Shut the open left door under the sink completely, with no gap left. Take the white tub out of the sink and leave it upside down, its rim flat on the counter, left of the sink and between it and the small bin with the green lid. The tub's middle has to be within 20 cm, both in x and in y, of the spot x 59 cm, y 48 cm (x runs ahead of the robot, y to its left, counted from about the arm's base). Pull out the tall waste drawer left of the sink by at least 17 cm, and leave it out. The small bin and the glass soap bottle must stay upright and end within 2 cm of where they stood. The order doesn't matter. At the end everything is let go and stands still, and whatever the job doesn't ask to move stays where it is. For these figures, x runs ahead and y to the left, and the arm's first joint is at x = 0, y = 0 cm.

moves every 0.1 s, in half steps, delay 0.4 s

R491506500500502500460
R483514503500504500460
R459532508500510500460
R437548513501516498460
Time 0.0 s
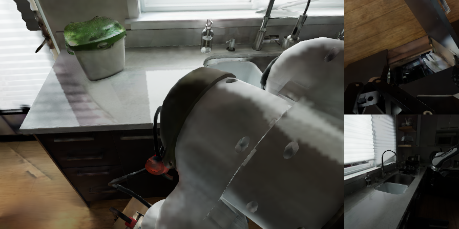C547 R596660363496600505405494532088e521548281

R406570518501522498460
R383586519502528496460
R366594518502532496460
R358598517503534497466
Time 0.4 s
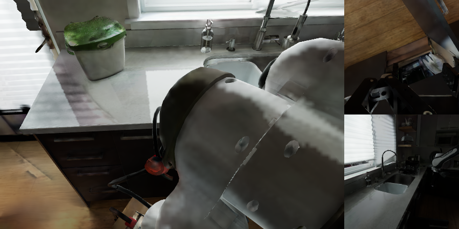C547 R592664363495600504406494535055e520548281

R358600517503534497476
R360602517503536497486
R366608518503536499500
R373616519503538499500
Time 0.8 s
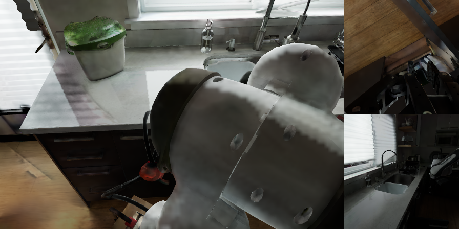C547 R577676366496600503411495546020e519548283

R383626519504538502500
R392636521504538502500
R417640519504536502500
R439640518504534502500
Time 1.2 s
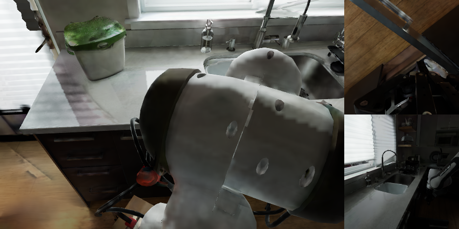C547 R555691369499600504420496559000e518548288

R471640515505530502500
R496638514505528502500
R516622518505524502500
R526610521505520504500
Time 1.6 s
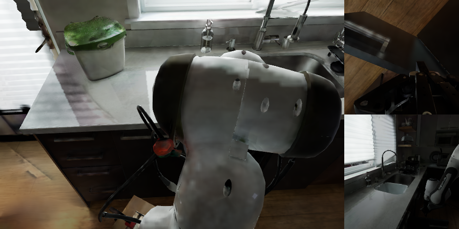C547 R539710371499600507431495572000e521553304

R538578528503516503500
R547552532504512502500
R547528532504506502500
R543514531
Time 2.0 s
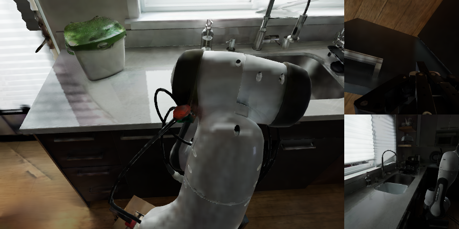C547 R537728371500600509440493580000e527563323

R539506525
R537504521504496502500
R541504521506490501500
R546504523511486501500
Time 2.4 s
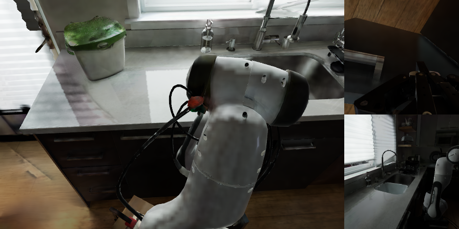C547 R544736374500600510446492584000e534571331

R561506530518480499500
R573506538523476497500
R585508550529470494500
R593510560530464492500
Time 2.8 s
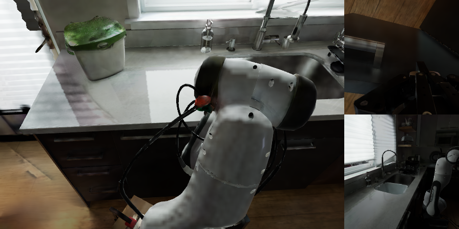C547 R548736376499599511445490583000e538572330

R593510576534460489500
R591510585534460489500
R580510594534460487500
R571510599534460487500
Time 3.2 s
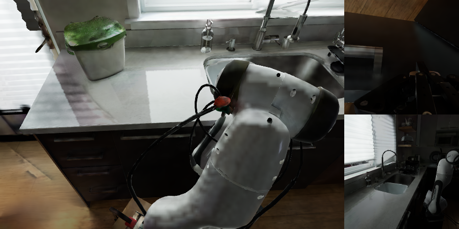C547 R556736380498598521435483574000e548575328

R558510599533462485500
R547508599531464486500
R538508594529468485500
R532508594529468485500
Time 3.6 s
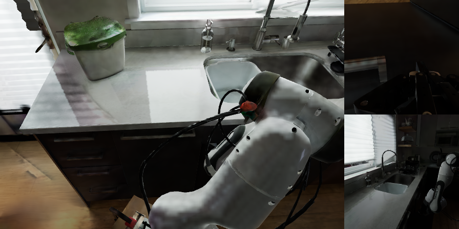C547 R568737389498594534421478557000e561582325

R526506587526470486500
R521506580524472487500
R517504569518480489500
R514502557515486491500
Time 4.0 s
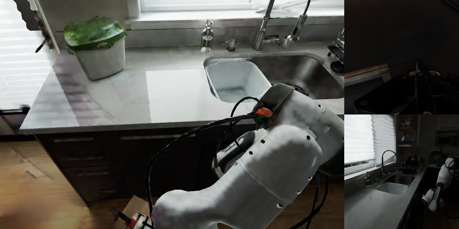C547 R575738402497588547410478537000e569592324

R508500545511492494500
R502498534511494496500
R501498527508494497500
R498498523505496498500
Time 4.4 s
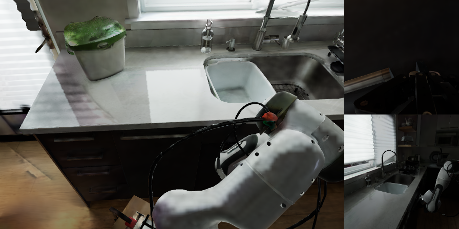C547 R577739411497585553406480526000e572598325

R501498518505496498500
R500496513505496498500e509510495
R501498512503496497500
R501496512
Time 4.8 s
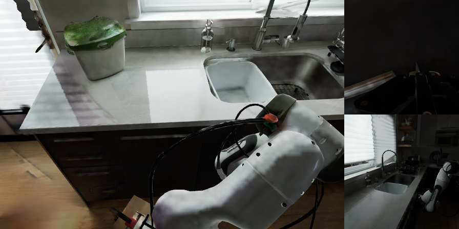C547 R577740414497583555405480525000e572600326

R501496512
R501496512
R501496512
R501496512
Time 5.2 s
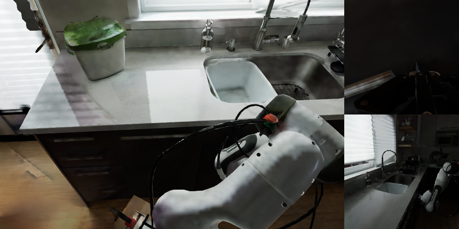C547 R577740415497583556405480524000e572601326

R501496512
R501496512
R501496512
R504492502501504503540
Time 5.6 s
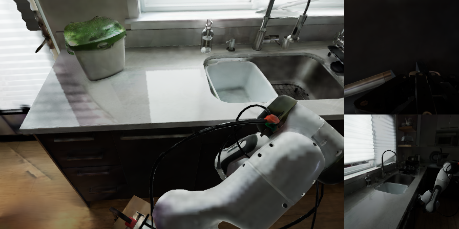C547 R577740415497583556405481523000e573601325

R508486493500508504540
R515472467499520513540
R517458444493530519540
R521442420490540526531
R531432398485544528521
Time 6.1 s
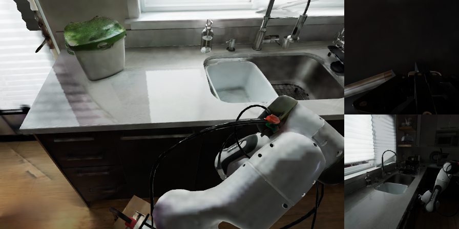C547 R578740414497583556405480524013e574600324

R553410388481554531512
R557392390480560535500
R548376405480564539500
R537368418481566542500
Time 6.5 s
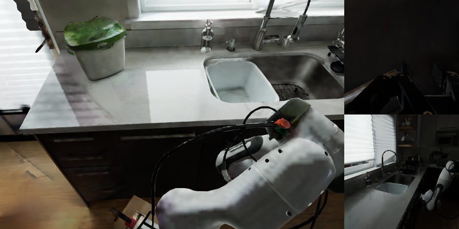C547 R579736411496582557411471535047e576598318

R533364432481568542500
R532366440481568542500
R530368448481568542500
R532370455481570542500
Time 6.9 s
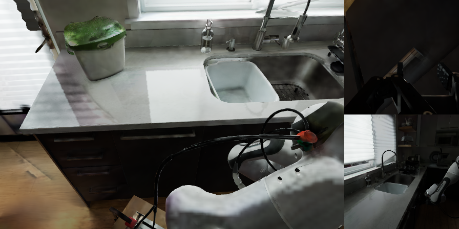C547 R591718401498583555435457563054e577584300

R533378467483570543500
R532386477484570543500
R537400497485568546500
R539408516489566548500
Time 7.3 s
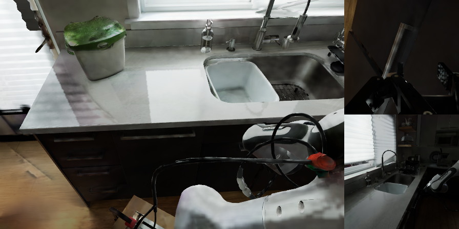C547 R598699398497584554465449578054e571573286

R540422538492564551500e463474534
R539430553496564553500e478488543
R538442577499562555500
R539454593501560555500
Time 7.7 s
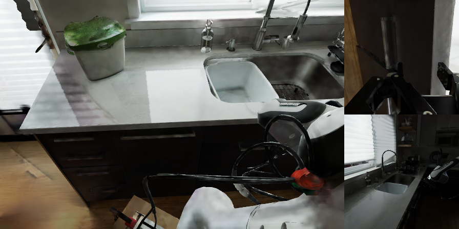C547 R605679399496585553505447585054e563564279

R541472613505558557500
R539486630510556560500
R537504649515554564500
R539518661518552566500
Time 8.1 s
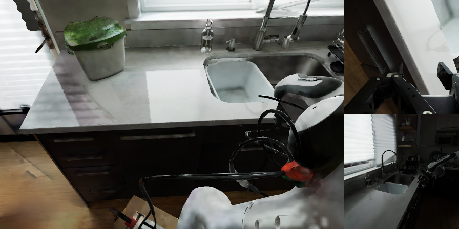C547 R613666410492581558548452574054e562565285

R540528668521552565500
R544530674524550564500
R543528665523548557500
R542526653520544553500e521612613
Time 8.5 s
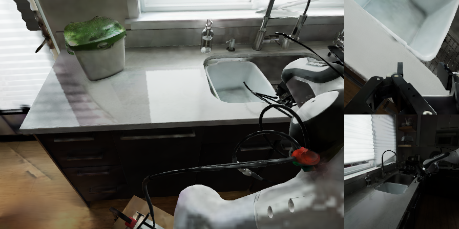C547 R619661431488573567577464553054e569573295

R536522629515538544500e504594601
R531514609512532536500
R522506581508524526500
R517504558506518520500
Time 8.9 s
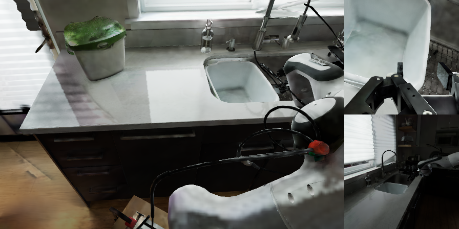C547 R623664451486562577592480533054e576586306

R513504534503512512500
R509506519500508509500
R504506511498506505500
R498504508496504505500
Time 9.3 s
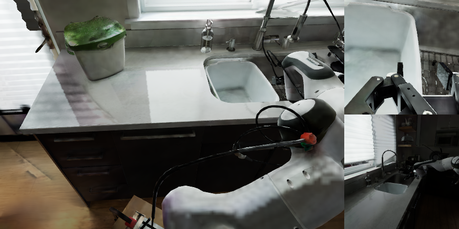C547 R627665466488554583598494518054e578598316

R494504508496502505500
R492506507496502505500
R491506505
R493504501
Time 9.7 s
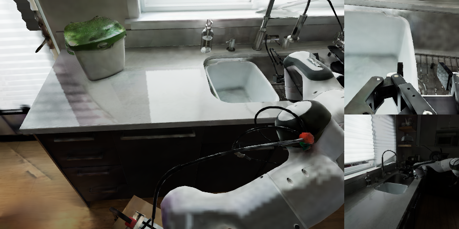C547 R629665468489552585599496515054e578601319

hold
R500498496
R500498496
R498498495
